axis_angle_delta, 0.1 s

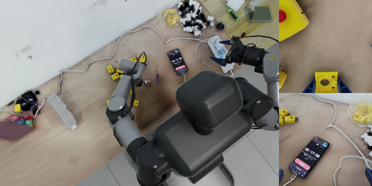R 241 -408 248, 75 32 -57, 37 -93 -3, 101. L 400 31 14, 0 0 -100, -93 -36 -1, 23. Camera 78 207 1336, 19 -13 -97, -57 -82 0

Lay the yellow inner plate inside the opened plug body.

left position: -0.1 0.1 -0.1; rotation: 0.20 0.97 -0.13 0.2; gripper: 1.6
